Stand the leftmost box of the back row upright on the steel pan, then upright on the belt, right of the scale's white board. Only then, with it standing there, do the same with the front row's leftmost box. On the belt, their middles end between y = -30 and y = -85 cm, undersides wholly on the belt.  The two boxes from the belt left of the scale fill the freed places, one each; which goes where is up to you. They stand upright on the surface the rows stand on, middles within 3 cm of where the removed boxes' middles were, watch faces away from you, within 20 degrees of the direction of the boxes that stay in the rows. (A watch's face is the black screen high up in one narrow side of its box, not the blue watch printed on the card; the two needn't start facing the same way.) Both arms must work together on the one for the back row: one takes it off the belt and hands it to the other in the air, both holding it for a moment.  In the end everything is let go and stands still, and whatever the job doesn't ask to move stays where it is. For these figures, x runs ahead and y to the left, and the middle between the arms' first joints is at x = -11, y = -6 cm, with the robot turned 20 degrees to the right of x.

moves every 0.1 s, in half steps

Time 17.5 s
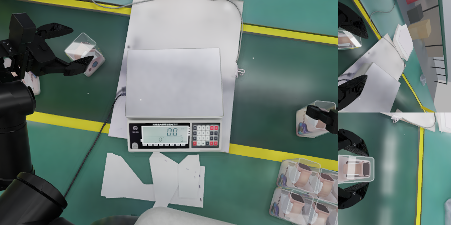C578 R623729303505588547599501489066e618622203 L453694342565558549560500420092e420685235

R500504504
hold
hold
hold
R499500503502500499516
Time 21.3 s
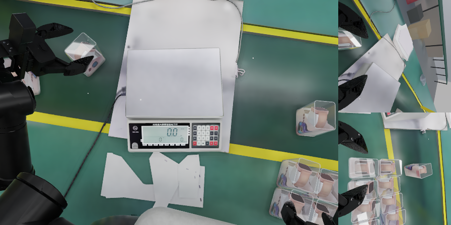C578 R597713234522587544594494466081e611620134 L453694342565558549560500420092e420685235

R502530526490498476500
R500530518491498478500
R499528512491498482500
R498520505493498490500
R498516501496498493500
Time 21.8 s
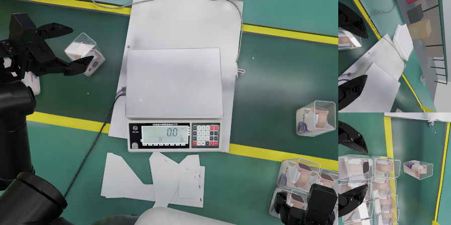C578 R597718238535585539592477468081e620621153 L453694342565558549560500420092e420685235

R502516499495500491500
R500518496495500491500
R499516498496500493500
R498516496497500495500
R499514498497500495500
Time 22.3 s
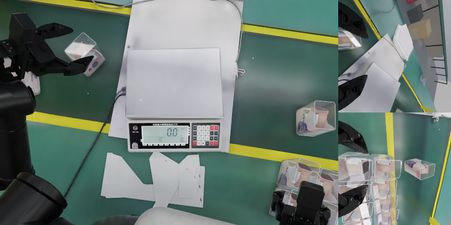C578 R598721238542583537590469468081e622623161 L453694342565558549560500420092e420685235

R500514496496500493500
R501510497
R499506498
hold
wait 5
R501504497
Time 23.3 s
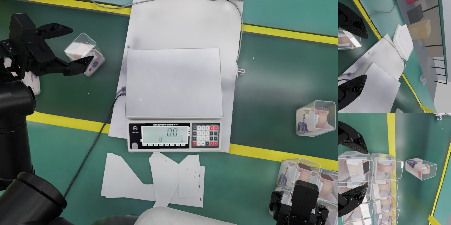C578 R598723238544582536589466469081e622625164 L453694342565558549560500420092e420685235

R501508497
R502510499
R500512500
R500510500
R500510500
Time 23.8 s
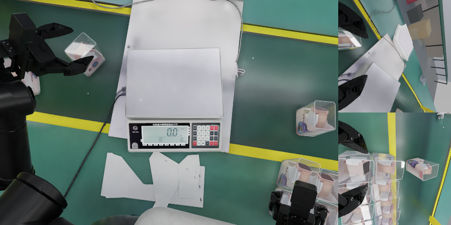C578 R598725238544582536589466468082e622625164 L453694342565558549560500420092e420685235

R499514498
R500500500
R500500500500500500500
R501498502
hold
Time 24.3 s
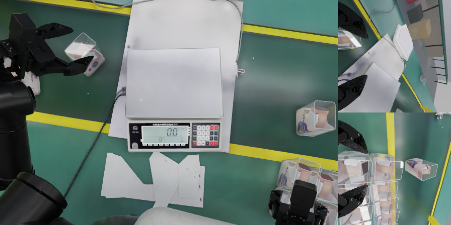C578 R598725239544582537589466468082e622626165 L453694342565558549560500420092e420685235

hold
hold
R495500498499500503500
R490500498500500504500
R491500500
R490498503503500510500
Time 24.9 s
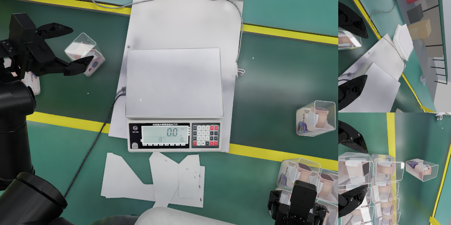C578 R597725239542583537589469468082e622625163 L453694342565558549560500420092e420685235

R486498503505498518500
R494496501504500512500
R496494505506500517500
R490494507510500529500
R502492504506502517500
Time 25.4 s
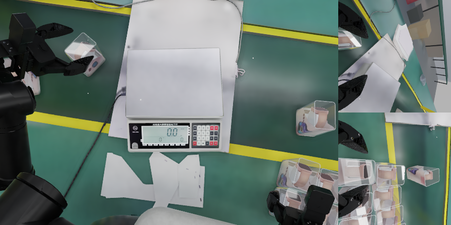C578 R594725239526587541594487467082e620623153 L453694342565558549560500420092e420685235

R506494504
R502496504
R502498504
R502498504
R502498504
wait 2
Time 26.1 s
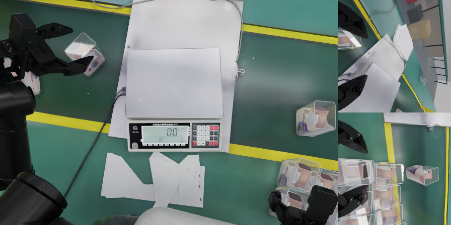C578 R594725239526587542594488467082e620622152 L453694342565558549560500420092e420685235

hold
hold
R500500500500500500460
R500500500500500500460
R497500499500500500460
R499500498500500500460
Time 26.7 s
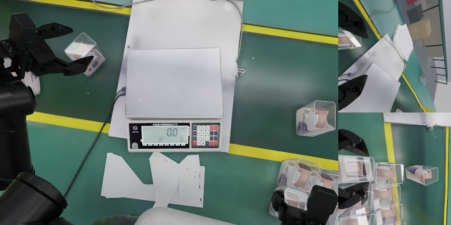C578 R594725239526587542594488467066e620622152 L453694342565558549560500420092e420685235

R500500500500500500460
R500500500500500500460
R497500499
R497498499
R483478502500498500490
R471460504500496500490
R446436517503490501490
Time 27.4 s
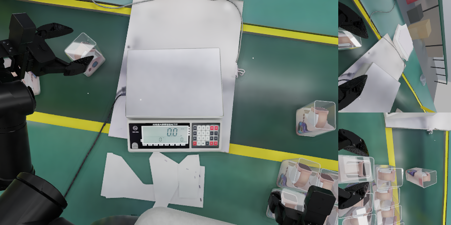C578 R589720239525588541594488469066e620621153 L453694342565558549560500420092e420685235

R428422521502486504490
R420416532503484505490
R425416538505484502490
R439414552504484500490
R449412562504484503490
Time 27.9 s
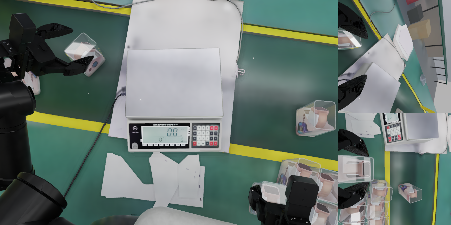C578 R571700246515589543598492482066e623617165 L453694342565558549560500420092e420685235

R463430573505486502490
R470454569504488500490
R471468562503490501490
R469480563503490501490
R468490568503492501490
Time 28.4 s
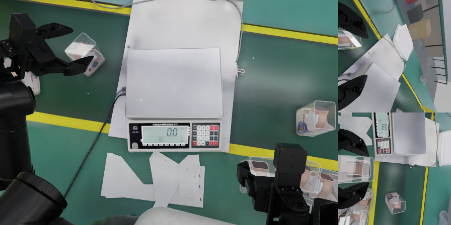C578 R561691262509588546599494492066e623610185 L453694342565558549560500420092e420685235

R465496567503492501490
R475498544503494501490
R476498541500494500490
R468500557499492503490
R463496568501490502490
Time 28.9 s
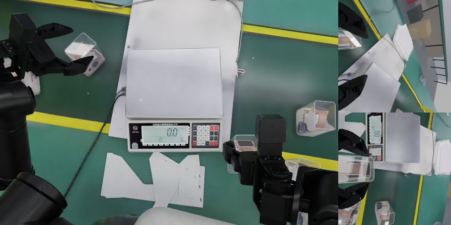C578 R553692276505588547600495499066e619608201 L453694342565558549560500420092e420685235

R478498545
R475498542501494502490
R467500555501492502490
R464498566501492502490
R476498541
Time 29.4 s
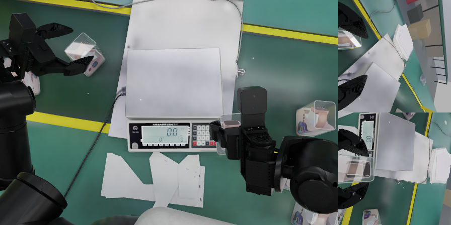C578 R546692288501588547600496505066e613607214 L453694342565558549560500420092e420685235

R477498543501494502490
R467500555501492502490
R462496567503492501490
R475496544
R475498544501494502490
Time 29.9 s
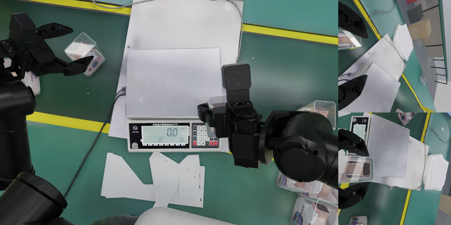C578 R538692300497588547599497512066e606606224 L453694342565558549560500420092e420685235

R467500555499492503490
R462496567501492502490
R476496546
R478498545503494501490
R472502550501492502490
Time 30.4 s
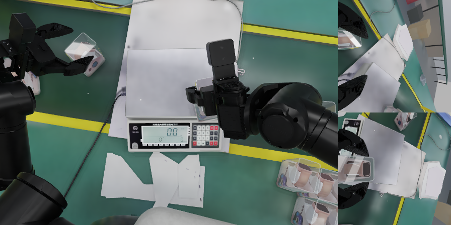C578 R531693312492588547598499519066e598606232 L453694342565558549560500420092e420685235

R470500551501494502490
R476500541501494502490
R484508531
R490514521501496502490
R491518514e493524508
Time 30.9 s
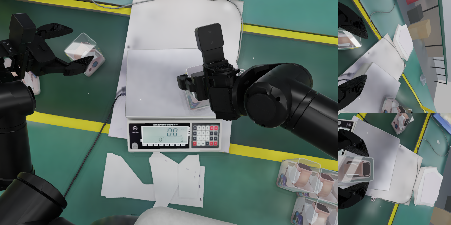C578 R526695320488588547597500524066e592607237 L453694342565558549560500420092e420685235

R497516511500498500490e495524507
R491510509
R493504508
R496504506
R499508503500498500490
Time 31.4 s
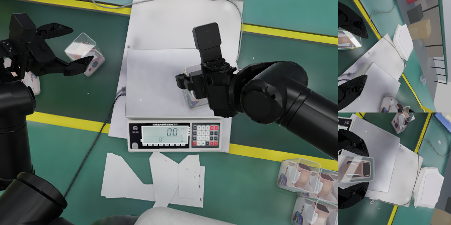C578 R525697322488588546597500525066e590610239 L453694342565558549560500420092e420685235

R501510502
R500508500e502520499
R498504501e504522498
R498504501
R498504501
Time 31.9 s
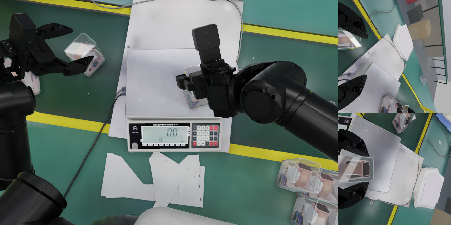C578 R525699322488588547597500526066e591613239 L453694342565558549560500420092e420685235

hold
hold
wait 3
R499502498500500500517
R499502498500500500517
R499502498498500501515
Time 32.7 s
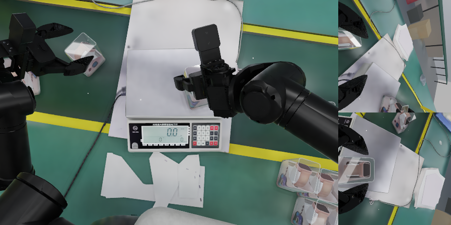C578 R525699322487588546597500526078e591614239 L453694342565558549560500420092e420685235

R501500502500500500507
hold
hold
hold
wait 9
R500500500500500500460
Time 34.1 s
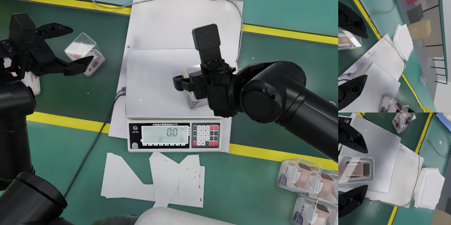C578 R525699322488588546597500526079e591613239 L453694342565558549560500420092e420685235

R502500499500500500460
R502500499500500500460
R502500499500500500460
R508488498500502500460
R513476498500502500460
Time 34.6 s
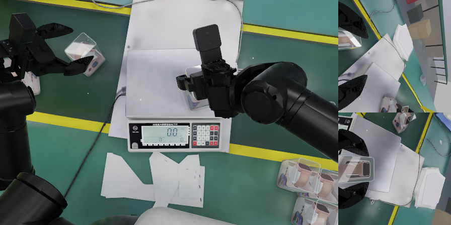C578 R526698321488588546597500525066e592613238 L453694342565558549560500420092e420685235

R537466497501506502490
R557462493501508502490e539494471
R557472493500508500490e535498473
R551486494501508502490
R559498488500506500490
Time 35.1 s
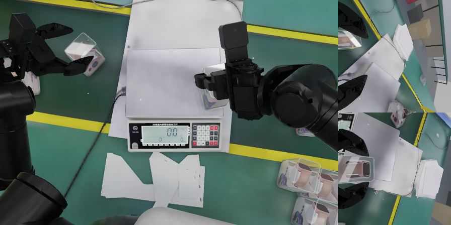C578 R539693319490588547598501519066e599611232 L453694342565558549560500420092e420685235

R574502487500508500490
R545502491
R546502492500506500490
R556502487500506500490
R579504487501510497490
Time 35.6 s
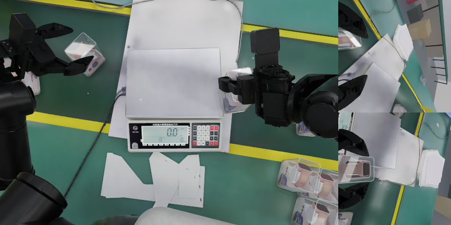C578 R554693317493588547599500513066e607612224 L453694342565558549560500420092e420685235

R547502491
R541510492500506500490
R553520489501506502490
R570526487500510500490
R561536487498510501490
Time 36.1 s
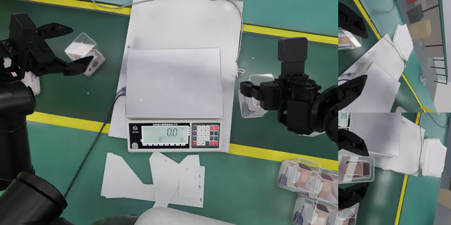C578 R568698314497588548600500507066e612613217 L453694342565558549560500420092e420685235

R553544489500508500490
R556552487500510500490
R534534492498506501490
R535532493498506501490
R544538493500508500490
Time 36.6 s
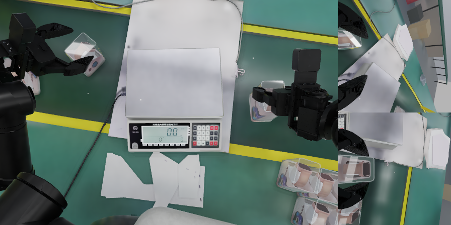C578 R579707312499588548600500501066e614618213 L453694342565558549560500420092e420685235

R558554486500510500490
R536536491500506500490
R534536492498508501490
R538540496500508500490
R545548491500508500490
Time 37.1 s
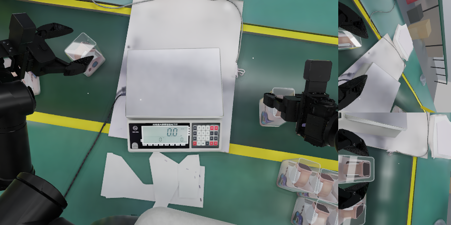C578 R589718310502588548600500494066e616622210 L453694342565558549560500420092e420685235

R531538491500506500490
R521532494500506500490
R514528497
R513528498498504501490
R509522500
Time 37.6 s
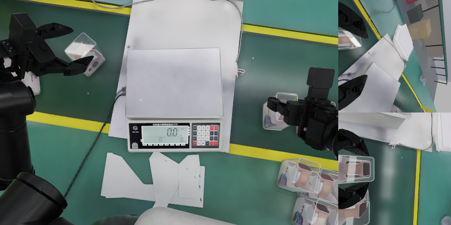C578 R593725309504588548600501491066e616626209 L453694342565558549560500420092e420685235

R504516500
R506514499502502499490
R504510500
R504510498
R503510501
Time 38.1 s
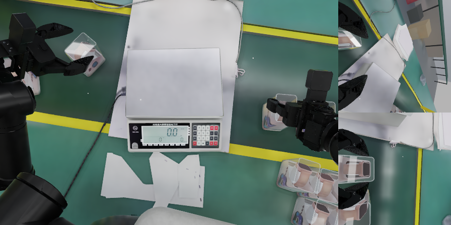C578 R594728309505588548599500490066e615627209 L453694342565558549560500420092e420685235

R503510501
R500508500
R501506502
R501504502
hold
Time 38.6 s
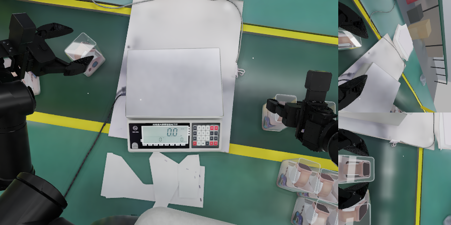C578 R594730309505588548599500490066e615628209 L453694342565558549560500420092e420685235

hold
hold
R500502500500502500527
R500502500500502500527
R500490500498500501524
R501476502500500500511
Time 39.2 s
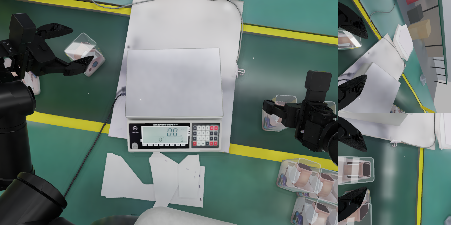C578 R594729309505588548599500489091e615628209 L453694342565558549560500420092e420685235

R487440509502508504500
R469418509502514508500
R447406520506520512500
R437412521507526514500
R429416519506528517500
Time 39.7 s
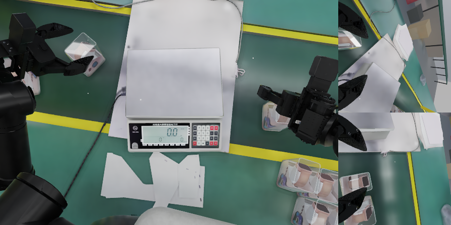C578 R584709312506587549595510471093e616624208 L453694342565558549560500420092e420685235

R427418520506528517500
R424420519506528517500
R423420517506526517500
R423420517506526517500
R424420519506526517500
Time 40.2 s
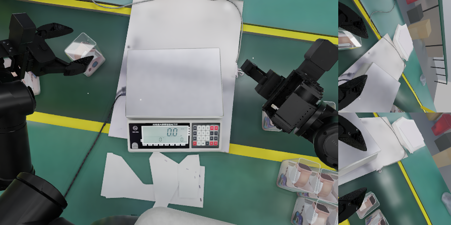C578 R568691317507585552582524449093e614624213 L453694342565558549560500420092e420685235

R433434514506522515500
R446446510504516512500
R471472504501508506500
R488490499
hold
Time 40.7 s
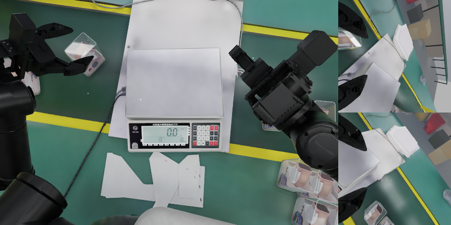C578 R558680319507584554573533440093e610624218 L453694342565558549560500420092e420685235

hold
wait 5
L500506500e496498497
L500522500501502502500e488494486
L499542498505504504500e475488473
L498558496505506504500e465482462
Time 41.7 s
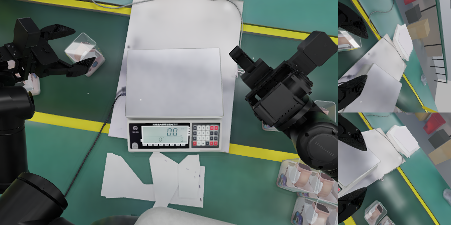C578 R558680319507584554573533440093e610624218 L453699343565557550559504419092e416683231

L495566494504502500500e457474455
L487564493506496495500e451466449
L478560491506490490500e448460448
L462552492505484488500e449456450
L447544493504476487500e454454454
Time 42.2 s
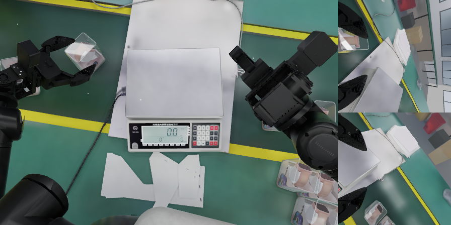C578 R558680319507584554573533440093e610624218 L449711344565546561566505425092e405674219

L434534498504472487500e458454458
L431528497502472490500e466460468
L436522497501476493500e475468477
L460514496500486496500e484480486
L482510496497494499500e493490495
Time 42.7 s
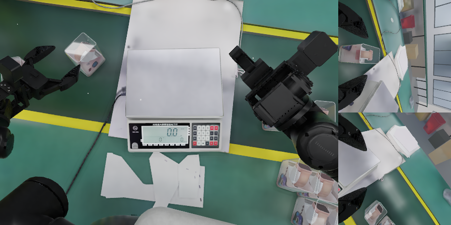C578 R558680319507584554573533440093e610624218 L435715344555539574580500440092e398667213

hold
hold
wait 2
L503510505e501504506
L505540518501496497500e506514521
L511578530500492496500e511524539
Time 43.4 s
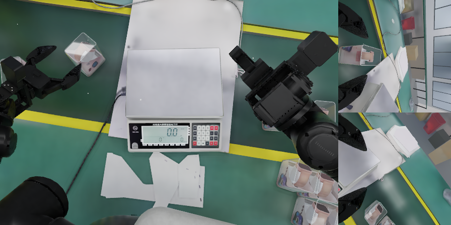C578 R558680319507584554573533440093e610624218 L435720346553538575582500442092e399668215

L517606529498492496500e515530551
L520608526498492501500e516528553
L518596518497494504500e515522546
L514562509e510514533
L506528504e506506515
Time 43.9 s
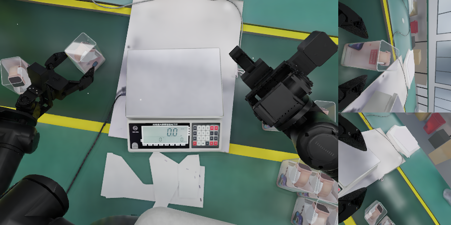C578 R558680319507584554573533440093e610624218 L439740351549539578584500447092e402673225

L501506502
hold
hold
hold
L501500502501500502460
L500500500501500502460
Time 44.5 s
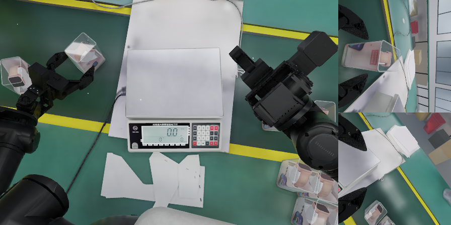C578 R558680319507584554573533440093e610624218 L438741352549539578585500447088e402673226

L502500499500500500460
L502500499500500500460
L502500499500500500460
L502500499500500500460
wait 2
L500498500
L500496500
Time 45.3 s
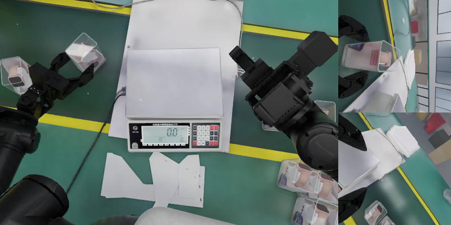C578 R558680319507584554573533440093e610624218 L439741351549539578584500446070e401672225

L498470501
L496446502
L498410505505500502490
L500392504508500503490
L524392503508502503490
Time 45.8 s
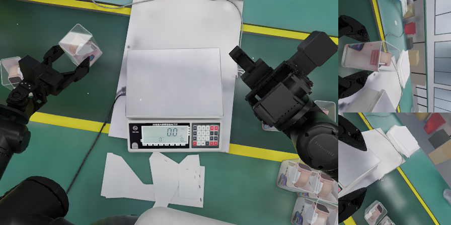C578 R558680319507584554573533440093e610624218 L439724351548538579585502447070e396667221

L547404503506500504490
L575416502508502503490
L591422503508502503490
L598430502505502502490
L603426503507504501490
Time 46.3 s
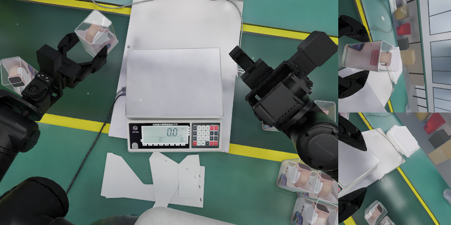C578 R558680319507584554573533440093e610624218 L458705352546537581585507448070e395666222

L601426504507502501490
L602424502507502501490
L602424502509504500490
L600424503509504500490
L580440502506502499490
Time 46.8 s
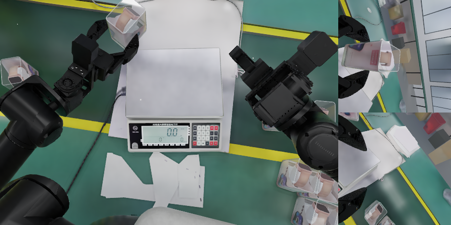C578 R558680319507584554573533440093e610624218 L481689353545533583585511449070e398671233

L562450502
L532474501
L514486502
hold
hold
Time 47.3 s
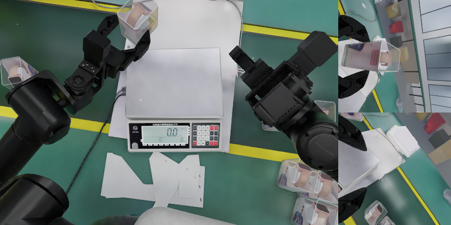C578 R558680319507584554573533440093e610624218 L487685352546532583585511448070e401673238

L499496503
L499496503
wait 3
L503504501e502502504
L512514501500498500490e510508506
L527526500498496501490e521516510
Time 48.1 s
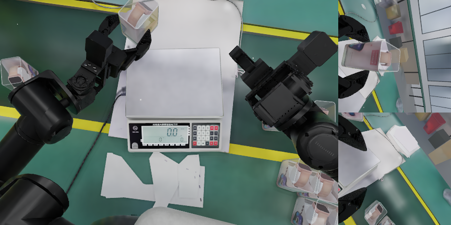C578 R558680319507584554573533440093e610624218 L488685353545532583585512449070e402673238

L547538496495494498490e532524515
L565546491496494497490e541528519
L581552483497496499490e549530520
L598552472496498500490e557532523
L612546465498500501490e564530528
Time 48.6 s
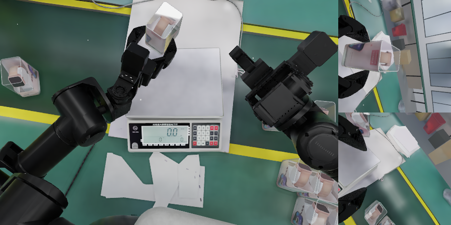C578 R558680319507584554573533440093e610624218 L505697350539534586588512455070e414681244

L623536455502502504490e566528529
L629528445505504504490e567524531
L629516436509506504490e567520531
L624506430512508505490e565514530
L616498427513508507490e562510529
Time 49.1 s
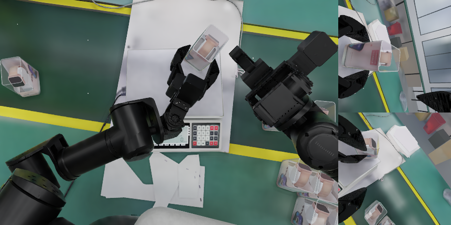C578 R558680319507584554573533440093e610624218 L534701337539529588587520455070e430686252

L604490431514508506490e558508526
L590486434516510505490e549504522
L569486442513508504490e539502518
L550488457510506502490e530500514
L531490473507504501490e518500509
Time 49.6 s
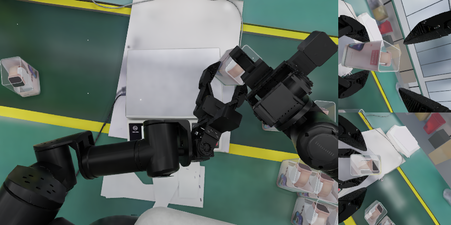C578 R558680319507584554573533440093e610624218 L550698325542520588584529454070e440687257

L514498488e508500503
L506500495
hold
L503498496
L504498498
L504498498
hold
